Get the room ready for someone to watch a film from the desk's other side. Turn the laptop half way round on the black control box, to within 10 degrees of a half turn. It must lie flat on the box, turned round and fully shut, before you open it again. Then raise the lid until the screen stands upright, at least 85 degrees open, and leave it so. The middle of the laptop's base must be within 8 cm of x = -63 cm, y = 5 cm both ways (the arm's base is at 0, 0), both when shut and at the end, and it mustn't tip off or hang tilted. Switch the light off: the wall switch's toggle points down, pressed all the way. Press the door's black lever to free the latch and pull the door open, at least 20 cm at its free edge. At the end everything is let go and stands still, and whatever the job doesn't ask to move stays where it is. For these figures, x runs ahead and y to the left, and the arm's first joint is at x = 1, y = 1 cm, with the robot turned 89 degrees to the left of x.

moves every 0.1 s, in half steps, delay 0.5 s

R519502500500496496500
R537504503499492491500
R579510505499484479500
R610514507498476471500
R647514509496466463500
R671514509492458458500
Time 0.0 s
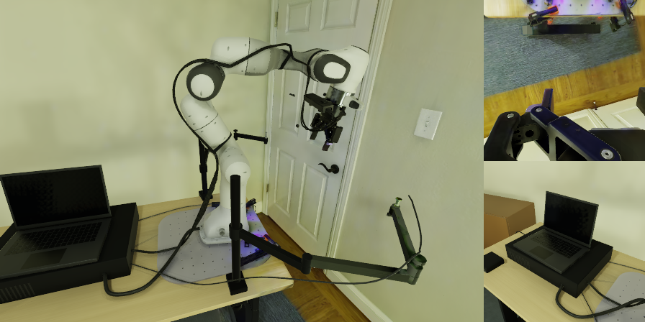C525 R572590462477597506475488596083e470525454

R685510510488454454500
R694504509486450452500
R696498512484448451500
R695492515481446451500
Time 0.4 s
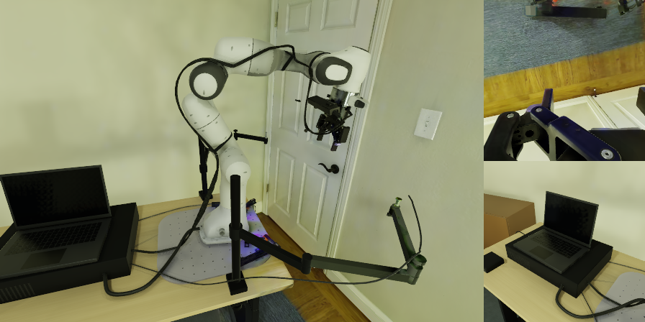C525 R586592464490599505465492593083e474524454

R692486521478446450500
R688482526477446448500
R679478530474446448500
R673476531472446447500
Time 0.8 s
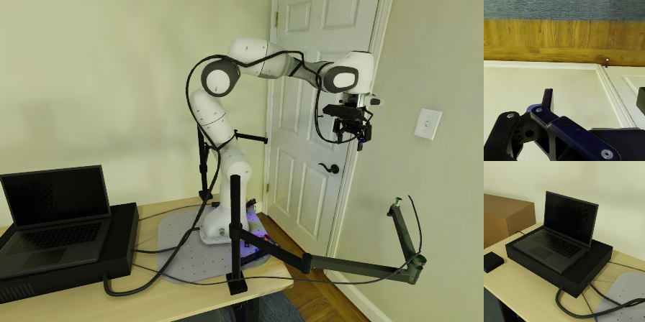C525 R613594467515599501445507583083e483523456

R663472535470448448500
R656468539469450446500
R647464543468452445500
R639462545468452445500
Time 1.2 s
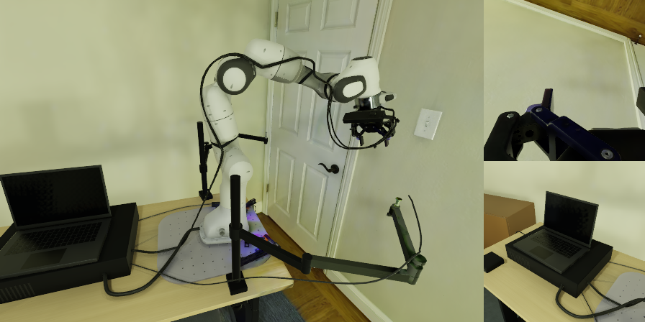C525 R640593472542591501430531565083e495522459

R626460547467454443500
R617456547467458443500
R601456545468464445500
R584460540471470450500
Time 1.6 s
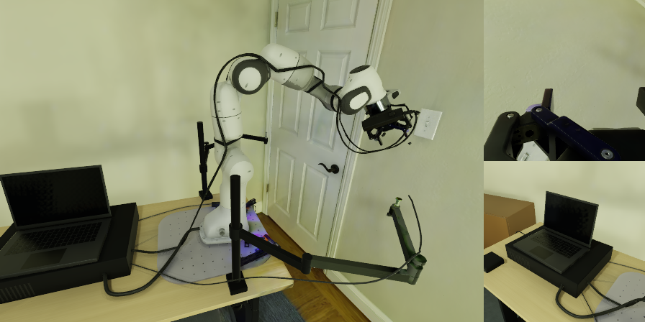C525 R662589478565576503430559540083e506524463

R563468522478480462500
R551468510482484467500
R545466507484486467500
R537468510486488471500
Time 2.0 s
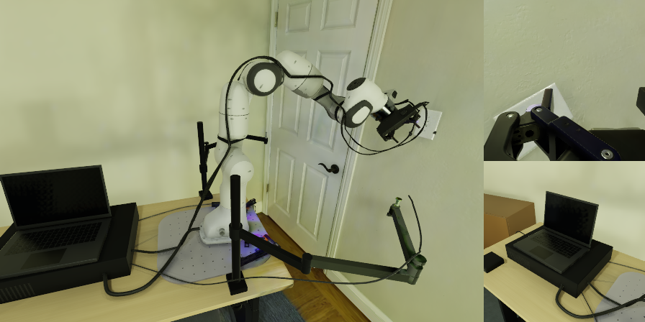C525 R676584485581558509442579518083e515526467

R532474510487488475500
R526480507492492484500
R519484504494494490500
R515484502496496493500
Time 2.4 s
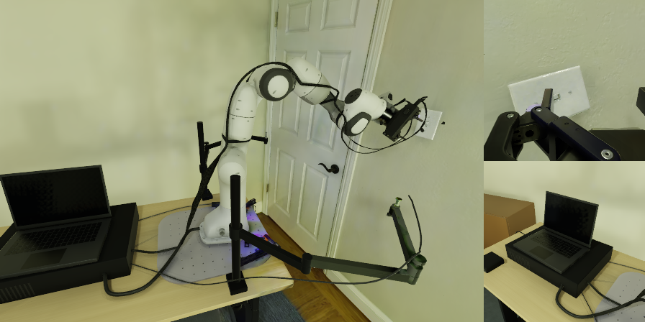C525 R684581490591540514459591501083e525530466

R511484503497498495500
R511486503
R510488501
R508492502
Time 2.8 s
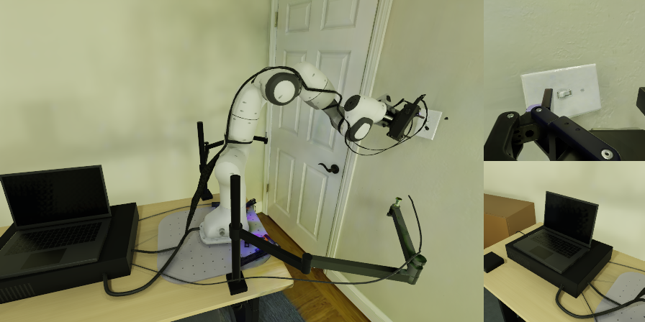C525 R687579491593533516467594496083e528532464

R506496501
R504498500
hold
hold
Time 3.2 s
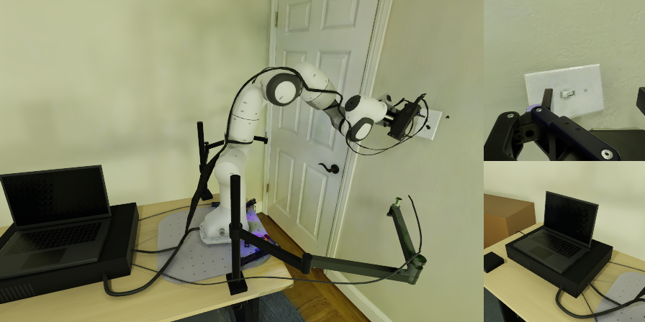C525 R688578491593532516468595495083e529532464

hold
hold
hold
hold
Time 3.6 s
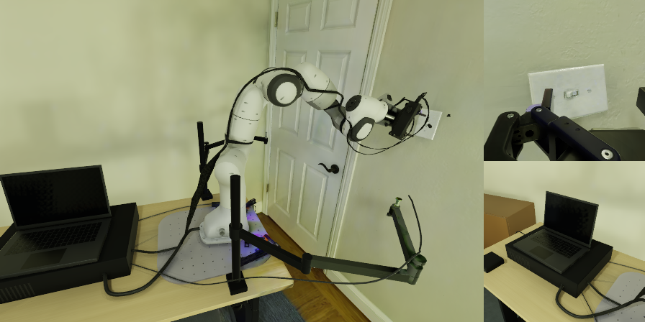C525 R689577491594531516469595495083e530532464

R510506508
R521510518
R542516533
R560522543501498502500
R565524544
R565524540
R555522527
R547518523
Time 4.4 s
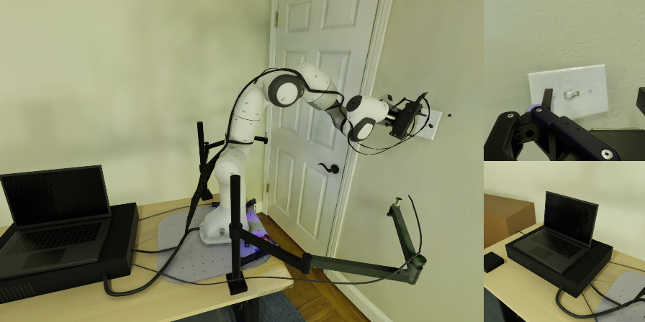C525 R690578493594531516470595494083e532534464

R534514517
R527510514
R517506508
R511504507
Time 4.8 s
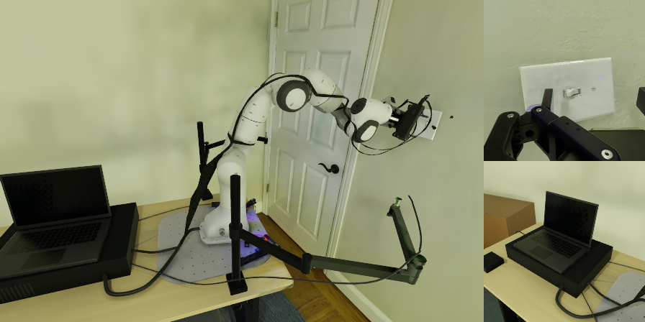C525 R698581498594530518470595494083e539538467

R508502505
R504502502
R502504503
R502504503
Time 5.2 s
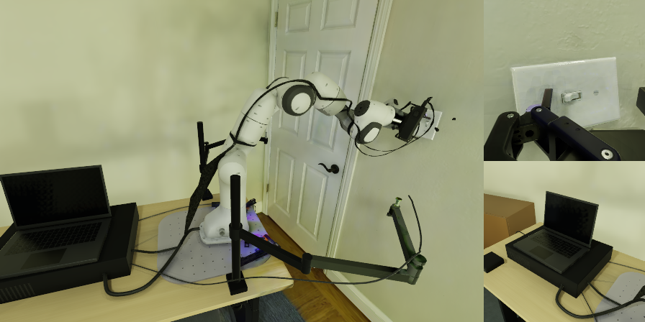C525 R702583500594530518471595494083e542541468

R500504504
hold
hold
hold
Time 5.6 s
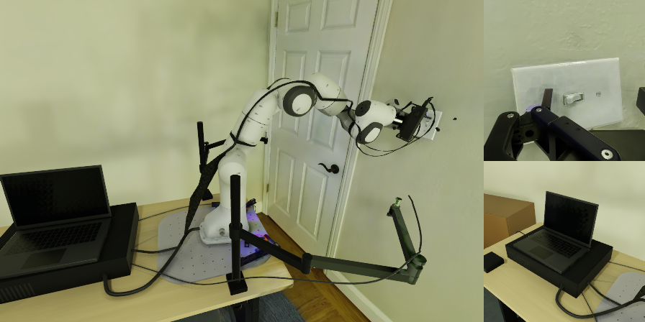C525 R703583500594530518471595494083e543542469

hold
hold
R499510498
R498520501
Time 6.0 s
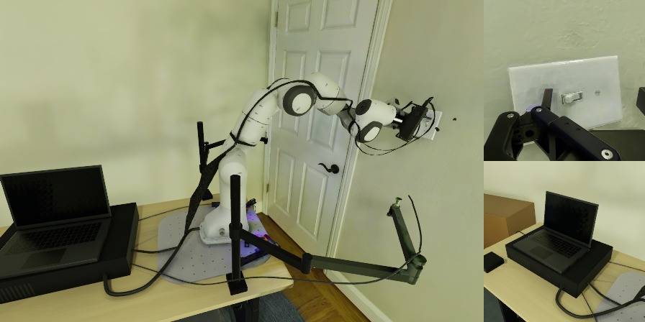C525 R703583501593531517469595494083e543542470

R498530501
R498538501
R497540499
R496542500
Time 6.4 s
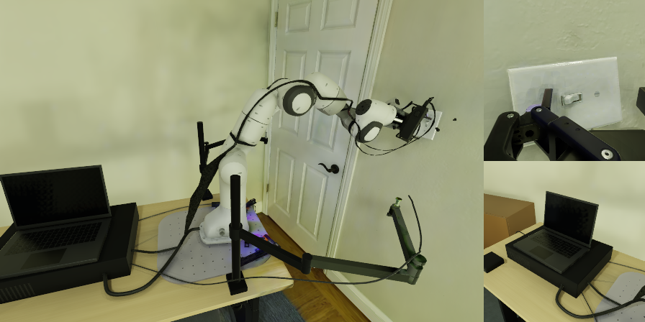C525 R703583501593532517469595494083e543542470

R496552500
R496562500
R494566501
R492570503
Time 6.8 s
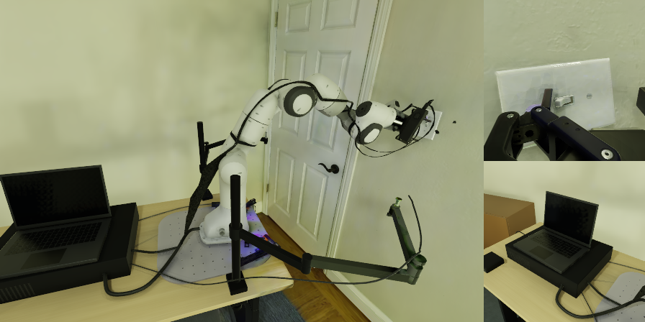C525 R703586501593532517468595495083e544543470

R492560503
R490554504
R490554504
R490554504
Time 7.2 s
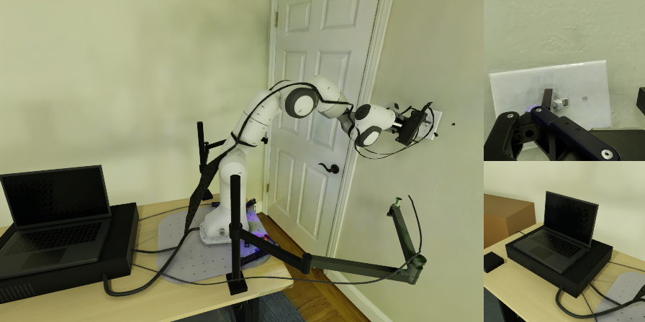C525 R704588500594531516470595495083e545544470

R490554504
R490554504
R490554504
R490554504
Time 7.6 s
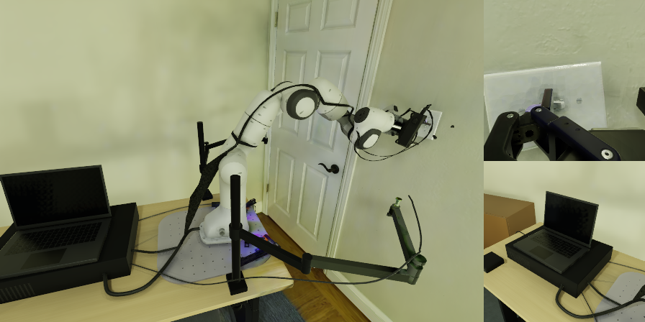C525 R704589500594529516471596495083e546545470

R472548501
R456544497
R423550513501494509500
R390556528501492513500
R364582566504488521500
R500500500500500500500
hold
R505498497
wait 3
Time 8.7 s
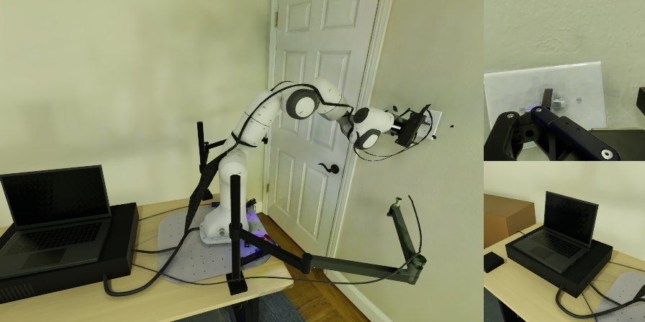C525 R703589500594529516472596495083e546545470

hold
hold
hold
hold
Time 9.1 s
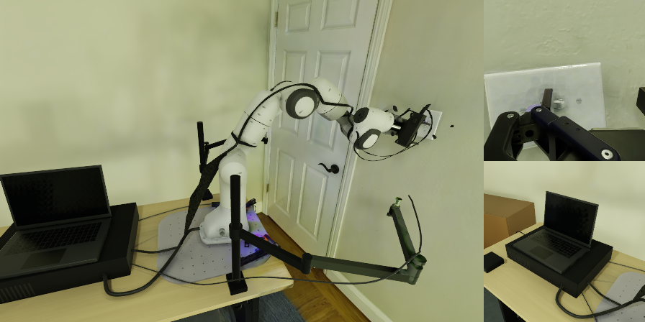C525 R704589500594529516472596495083e546545470

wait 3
R485492498500500500476
R472486496500500500476
R439494508502498503479
R410512518503496508489
R383546554503490517500
R364576585503486524500
R366588607504484526500
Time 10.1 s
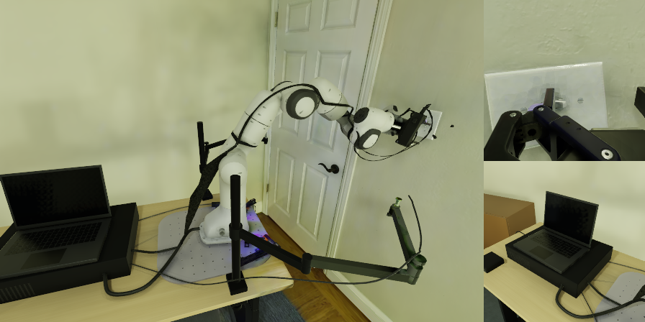C525 R704587500595528516473596495071e545544471

R374592616504482526500
R383594615504482528500
R389596614504484528500
R395596611502484529500
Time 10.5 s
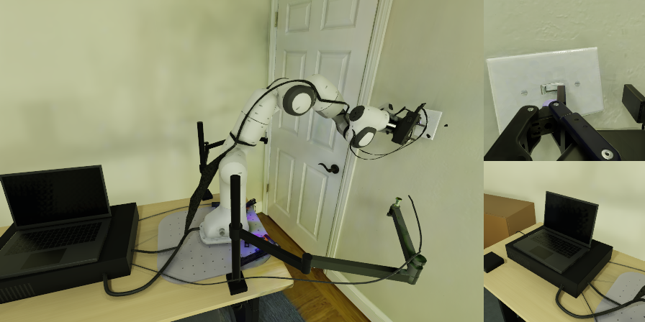C525 R697590505593531518469595497059e542541471

R395594611500486531500
R396596609500486531500
R401596609499486529500
R406598606499488529500
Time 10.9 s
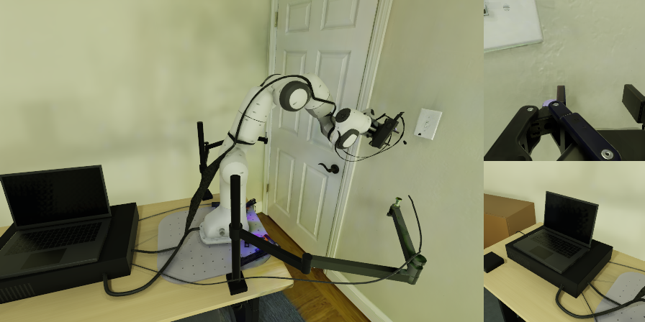C525 R681606526586543529456590497060e538539475

R412600604498488527500
R416602607496490528500
R418600610495490526500
R424598616495490526500
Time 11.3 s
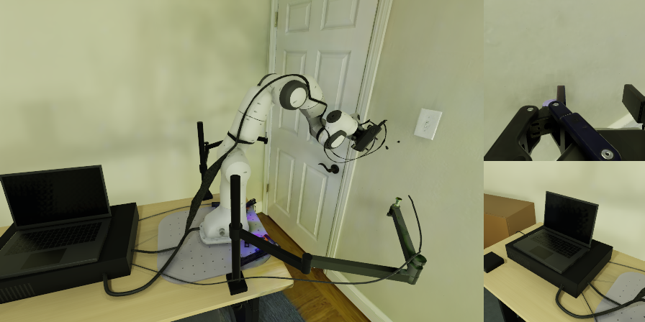C525 R668620546576554537444583493060e537539480

R429594620494490525500
R433594619493490523500
R438592619491490524500
R442586611492492521500
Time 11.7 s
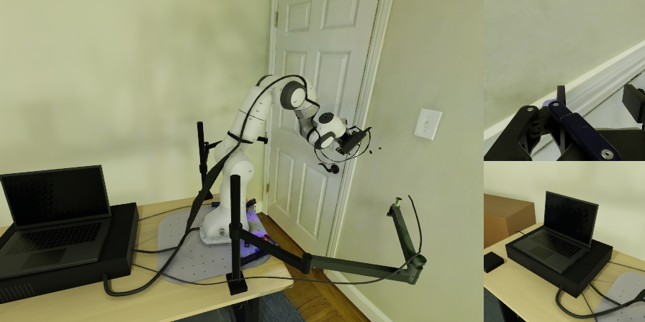C525 R655636563564565540433573487060e536542488

R447580604493494519500
R458566588493494516500
R464558574494496513500
R476542553495498510500
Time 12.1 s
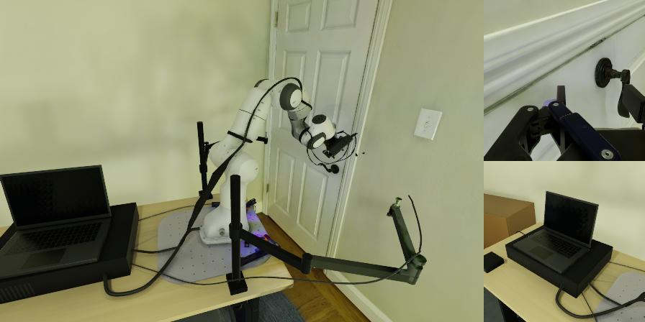C525 R642650582552575541425563480060e535546499

R486532537495498508500
R494518520
R500510507
R502504499
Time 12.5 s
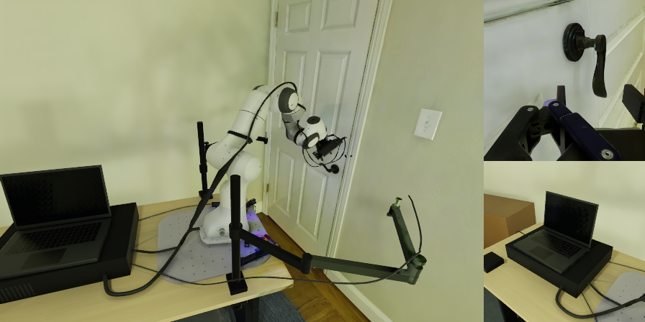C525 R633661597543581540421555474060e533552509

R502504496
R500504496
R498504497
R499502498
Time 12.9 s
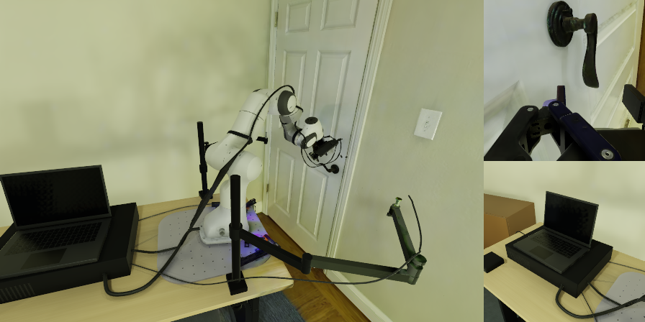C525 R631665602540583539419552472060e533556512

hold
hold
hold
R506516506500500500495
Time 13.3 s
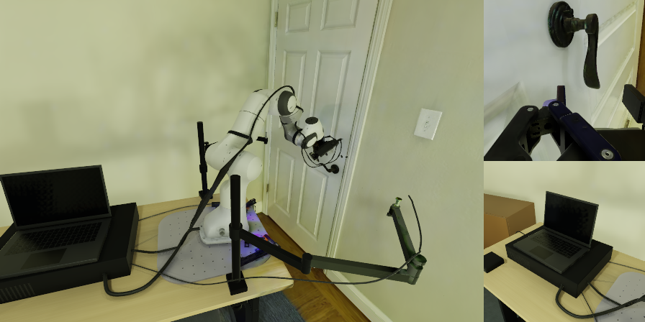C525 R631665601540583539419552472060e533556513

R510530513500500500495
R520554525502500499488
R528572534502500499492
R533574538502500499491
R537570541
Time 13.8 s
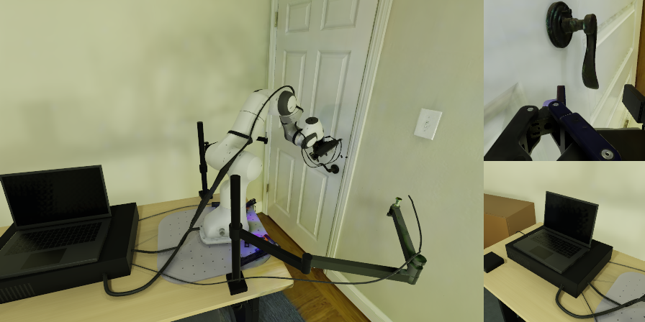C525 R631665601540583539419552472058e533557513

R535556537
R532544532
R524526523503500498460
R517512515502500499460
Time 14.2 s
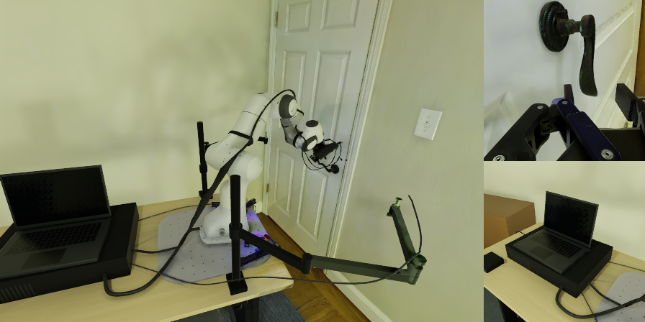C525 R633674604539584538419551472046e536563516

R510502513502498499460
R507498507502498499468
R503498505502498499477
R502498503502498499478
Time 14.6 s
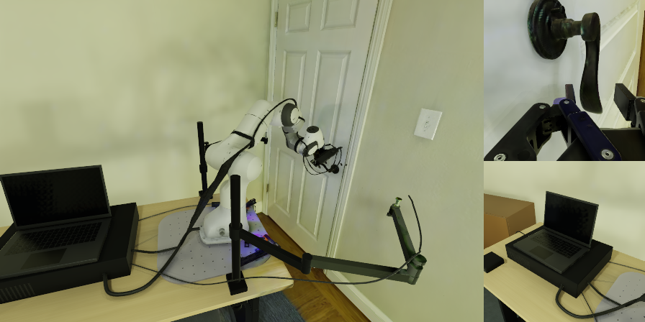C525 R637682608540583538419551472040e539571519

R502498503502498499478
R502498503
R502498503
R502498503
